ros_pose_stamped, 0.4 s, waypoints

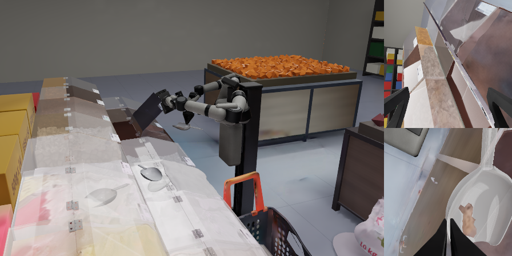R 242 -237 17, 24 18 -96, 84 45 29, 4. L 465 -65 226, 15 -92 -37, -32 31 -90, 87. Base. Camera 962 1830 778, -32 -88 -34, -94 34 0
right_pose: {position: {x: 0.2419, y: -0.2375, z: 0.0171}, orientation: {x: 0.506, y: 0.850, z: 0.138, w: 0.056}}
right_gripper: {position: 0.0037}
left_pose: {position: {x: 0.4651, y: -0.0655, z: 0.2261}, orientation: {x: 0.176, y: -0.808, z: 0.562, w: 0.029}}
left_gripper: {position: 0.0873}
base: {forward: 0.0000, left: 0.0000, turn_left: 0.000}

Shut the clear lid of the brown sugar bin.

right_pose: {position: {x: 0.2453, y: -0.2387, z: 0.0228}, orientation: {x: 0.504, y: 0.850, z: 0.140, w: 0.064}}
right_gripper: {position: 0.0000}
left_pose: {position: {x: 0.4162, y: -0.0689, z: 0.1625}, orientation: {x: 0.096, y: -0.837, z: 0.538, w: -0.024}}
left_gripper: {position: 0.0882}
